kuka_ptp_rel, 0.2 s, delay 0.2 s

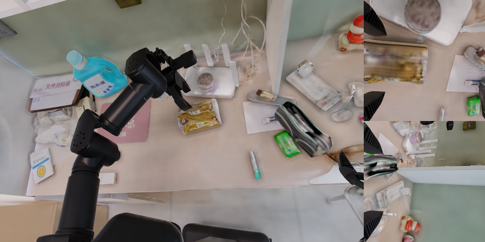R joints 8 -13 -56 -139 -4 55 77, 375 -437 221, 89 38 -27, 40 -92 1, 94. L joints -85 12 -77 -52 6 57 -92, 556 63 113, -22 -33 -92, -92 -24 31, 92. Camera 160 -202 939, 34 31 -89, 11 -95 -29

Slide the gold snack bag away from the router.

L: PTP_REL {A1 1.73, A2 -0.83, A3 -0.03, A4 0.25, A5 -0.15, A6 -0.69, A7 1.36}
L: GRIP(93.1)
